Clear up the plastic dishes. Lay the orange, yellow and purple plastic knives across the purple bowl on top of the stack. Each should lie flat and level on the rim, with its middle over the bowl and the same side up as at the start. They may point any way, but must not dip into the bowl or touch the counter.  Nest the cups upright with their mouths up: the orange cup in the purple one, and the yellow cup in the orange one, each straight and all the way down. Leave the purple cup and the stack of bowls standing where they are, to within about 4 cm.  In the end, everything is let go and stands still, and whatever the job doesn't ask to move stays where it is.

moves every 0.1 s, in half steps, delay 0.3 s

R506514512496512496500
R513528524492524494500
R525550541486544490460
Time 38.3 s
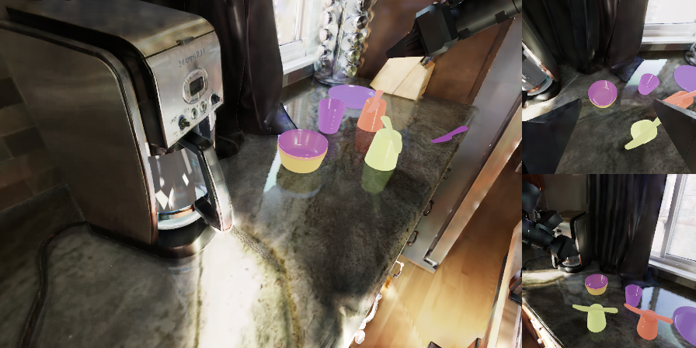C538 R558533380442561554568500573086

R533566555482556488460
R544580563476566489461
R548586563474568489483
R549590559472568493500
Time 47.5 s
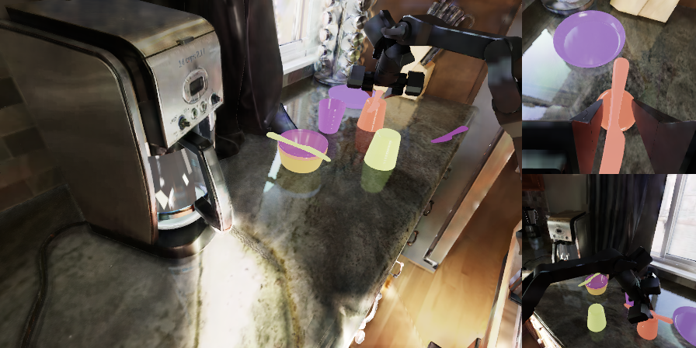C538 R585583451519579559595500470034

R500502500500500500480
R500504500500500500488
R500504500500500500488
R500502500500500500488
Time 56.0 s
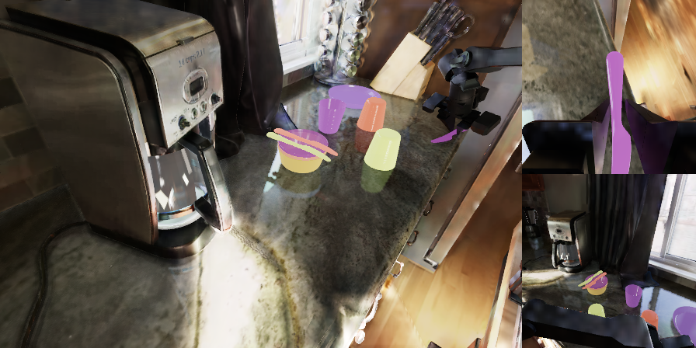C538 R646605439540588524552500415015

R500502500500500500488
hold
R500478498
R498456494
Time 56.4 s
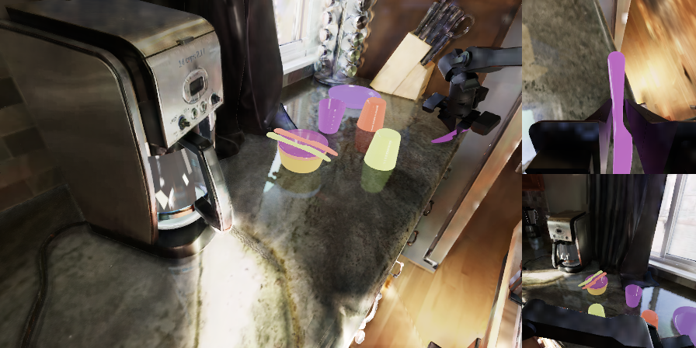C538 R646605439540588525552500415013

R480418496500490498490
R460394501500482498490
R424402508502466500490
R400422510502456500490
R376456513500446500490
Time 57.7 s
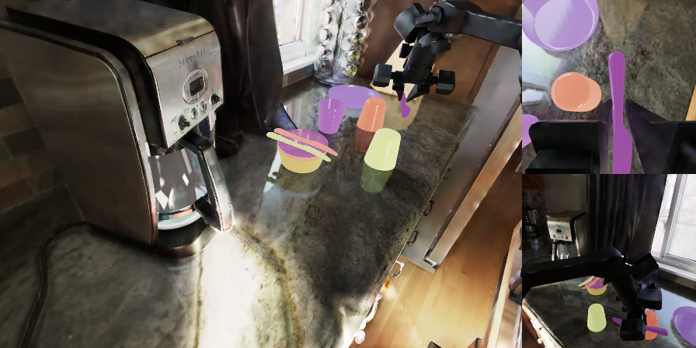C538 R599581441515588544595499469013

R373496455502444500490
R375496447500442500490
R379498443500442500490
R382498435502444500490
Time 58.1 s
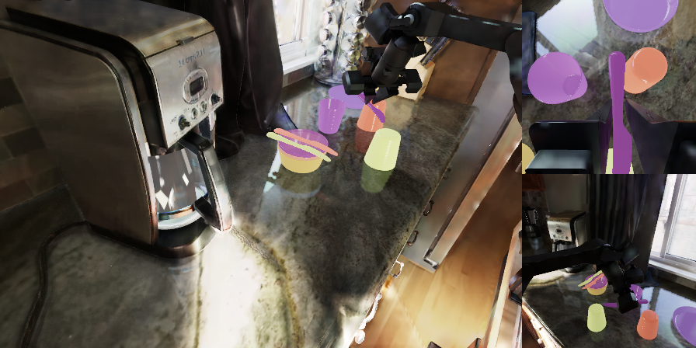C538 R570581433495589546599499513013

R386500431502446500490
R394502425502446500490
R400502422500448500490
R425510440500460500490
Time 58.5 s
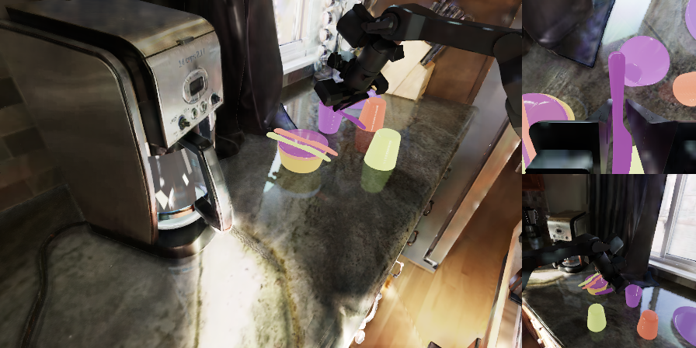C538 R546581421477589540586500551013

R447512455502472500490
R477508479502486500490
R494500494
hold
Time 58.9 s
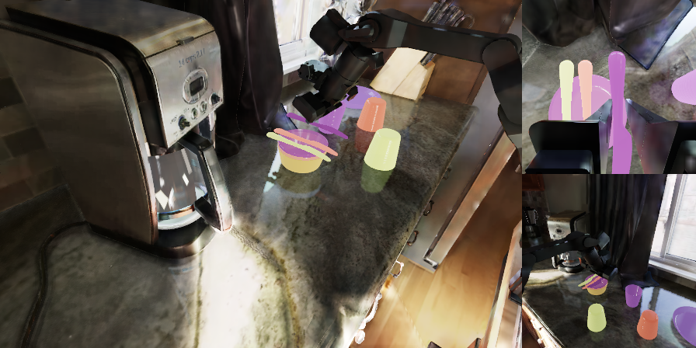C538 R529582408466589531567500574013

hold
hold
hold
hold
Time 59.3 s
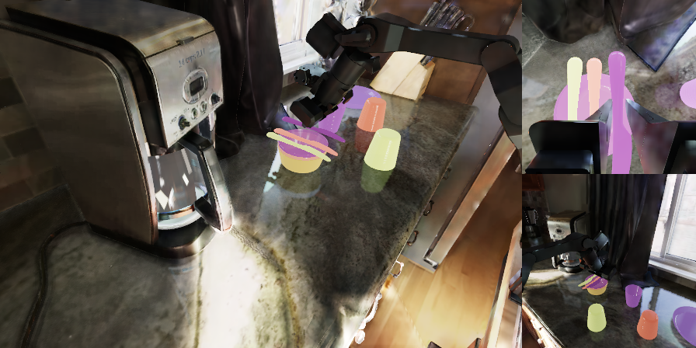C538 R527584406464589529563499578013

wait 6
R500510500
R498522500500498500490
R500526500
R500522500498498500490
R500514498498498500514
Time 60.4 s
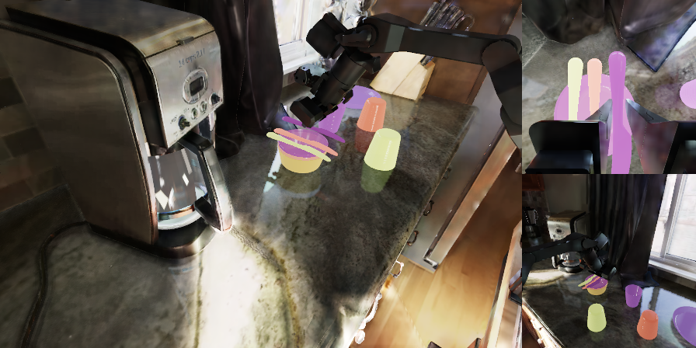C538 R527584406464588530563499578013

R500510498500498500512
R500504500500500500512
R502502500
R502500500
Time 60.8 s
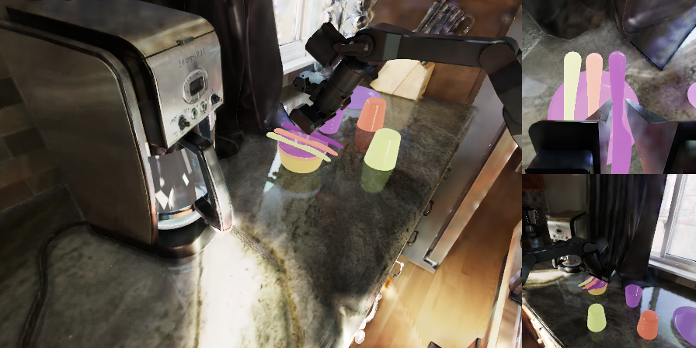C538 R527588406463589529562500579020

hold
hold
hold
R506480506502502500500
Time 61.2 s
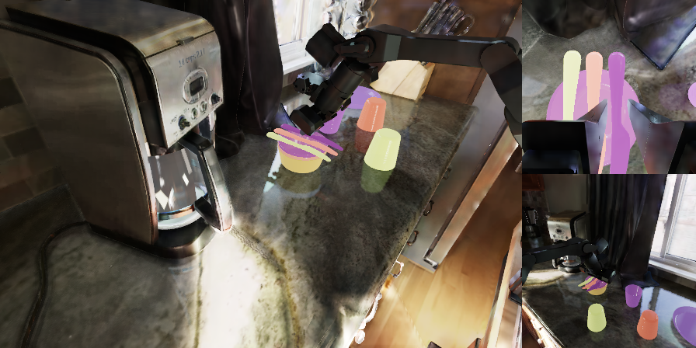C538 R527588406463588529561500579023

R512462514502504502500
R547458543508514510540
R578468570514526516540
R600482582518532520540
R604488580520532520527
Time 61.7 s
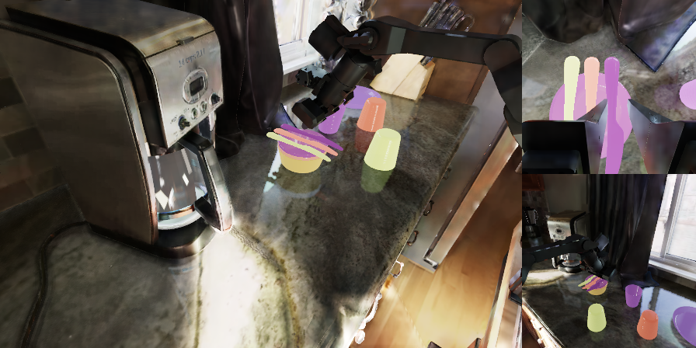C538 R529583408463588531563500577030

R610496573522532517513
R616498569522534515500
R620498563524534515500
R621500557524534513500
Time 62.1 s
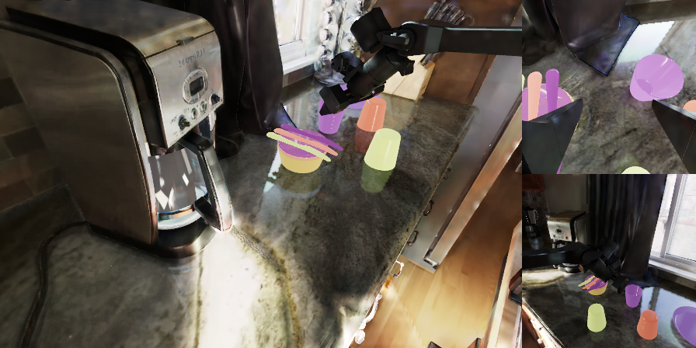C538 R548580423461577550578500562084

R619506549524532511500
R619512541524532511500
R587522528518524508500
R556532517512516504500
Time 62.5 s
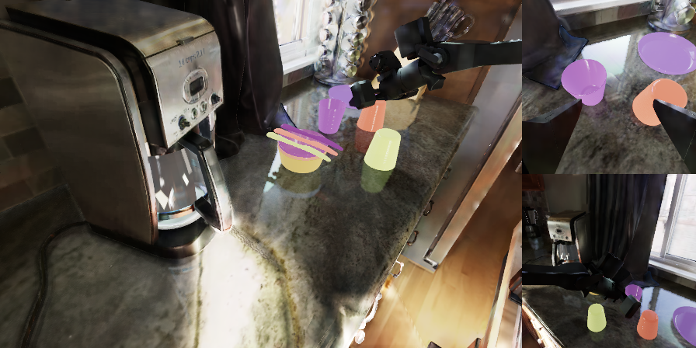C538 R572580435468564570591499542085

R522520505506506502500
R508506502
hold
hold
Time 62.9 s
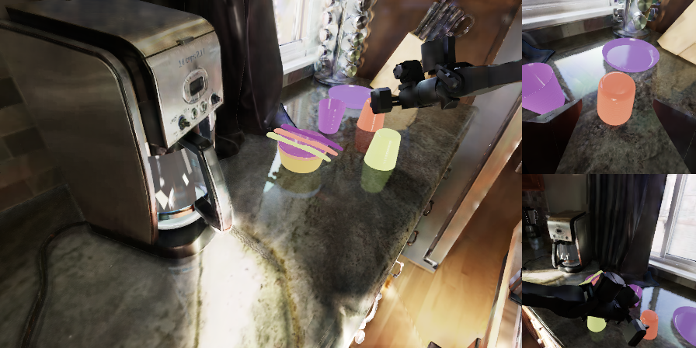C538 R588584440477554581596499528085

hold
R494506512
R489514524
R485522538
R485528548
R487524542
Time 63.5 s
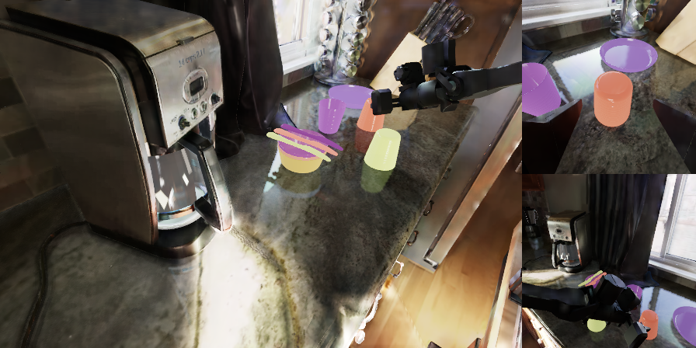C538 R588585441477553582596499528085

R491518532
R494508516500500500460
R498502506500500500460
R500498500500500500460
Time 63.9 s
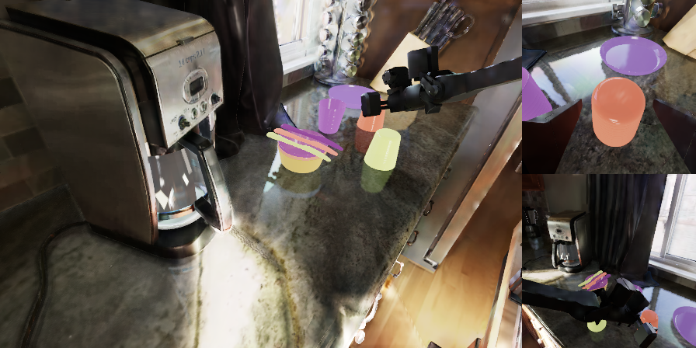C538 R585591450476553581596500528085

R500500500500500500460
R500500500500500500460
R500500500500500500460
hold
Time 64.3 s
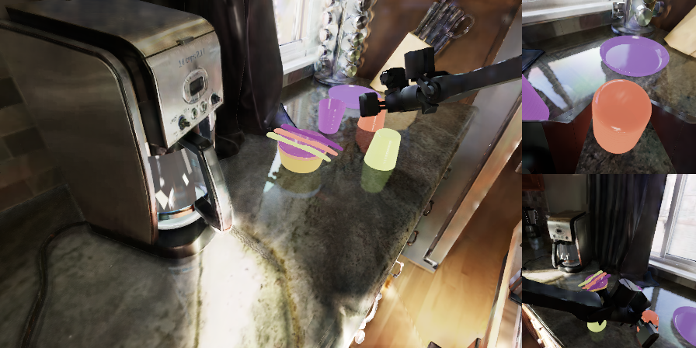C538 R584592451476553581596500528057

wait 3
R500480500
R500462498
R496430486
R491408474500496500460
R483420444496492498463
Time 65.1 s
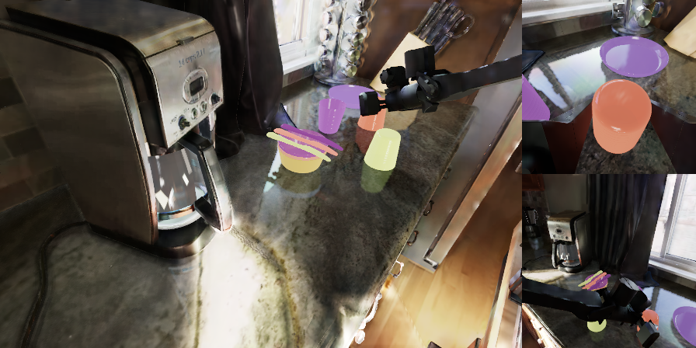C538 R584591451476553581596500528057

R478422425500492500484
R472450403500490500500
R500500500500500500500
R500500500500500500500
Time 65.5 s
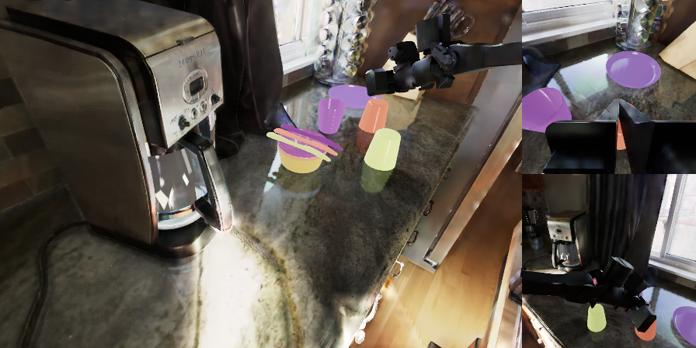C538 R582573444474553580595500531000

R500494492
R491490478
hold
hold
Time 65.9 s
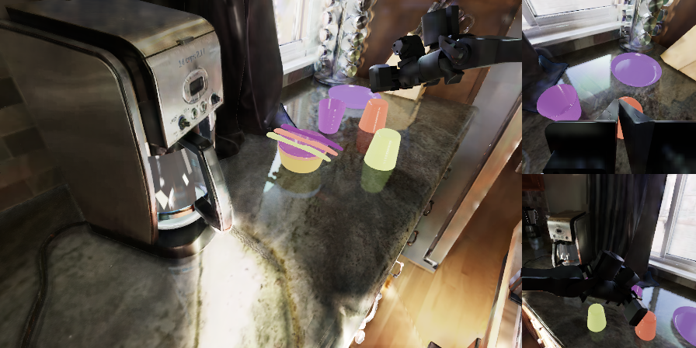C538 R580569438472553580594500533000

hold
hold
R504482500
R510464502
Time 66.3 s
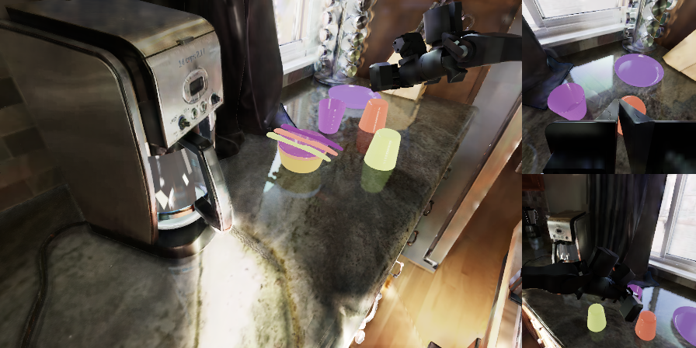C538 R580568437472553580594500534000

R534492509500506500500
R558530515500512500500
R546580513498510500540
R522602507500504500540
R504588502500500500540
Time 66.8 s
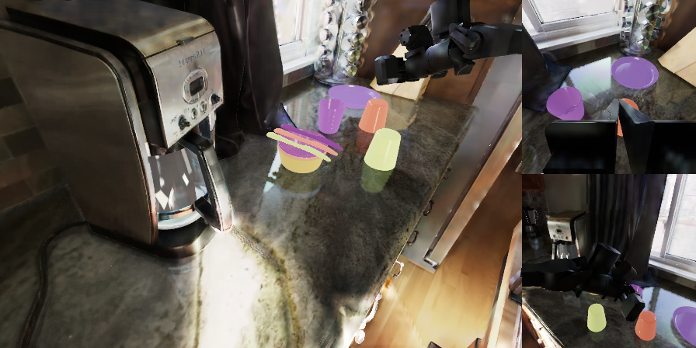C538 R582564437472553580595500532000

R502564502500500500540
R502526502500500500539
R500508500500500500528
R498498500500500500506
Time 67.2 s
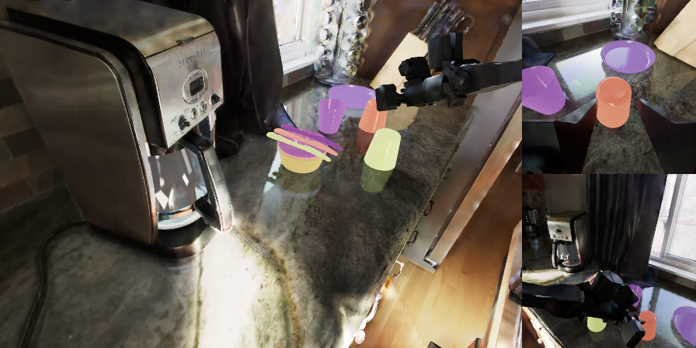C538 R589581439476553581596500528048

hold
hold
hold
hold
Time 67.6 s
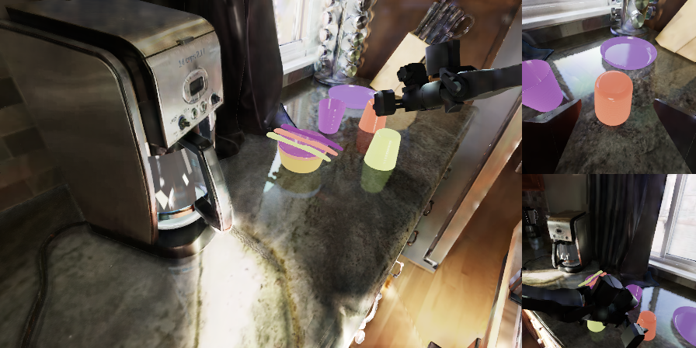C538 R589585439476553581596500528086

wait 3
R498508512
R493516522
R487524538
R485530546
R487524540
R491518530
